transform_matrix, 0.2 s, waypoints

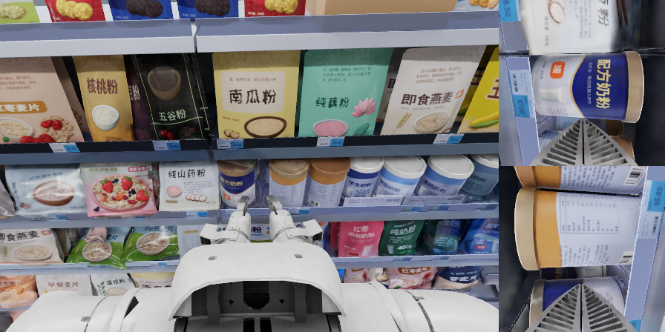R 522 -56 114, 97 19 -17, -17 -3 -99, 0. L 523 25 111, 97 -15 -17, 17 -3 99, 0. Camera -104 2 795, 76 1 -65, -1 -100 -2
right matrix: 0.194 -0.169 0.966 0.522 -0.981 -0.033 0.191 -0.056 0.000 -0.985 -0.172 0.114; gripper: 0.000
left matrix: 0.148 0.170 0.974 0.523 0.989 -0.025 -0.145 0.025 0.000 0.985 -0.172 0.111; gripper: 0.000

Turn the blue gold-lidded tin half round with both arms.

right matrix: 0.195 -0.171 0.966 0.522 -0.981 -0.033 0.192 -0.050 -0.001 -0.985 -0.174 0.112
left matrix: 0.147 0.170 0.974 0.522 0.989 -0.024 -0.145 0.033 -0.002 0.985 -0.172 0.112
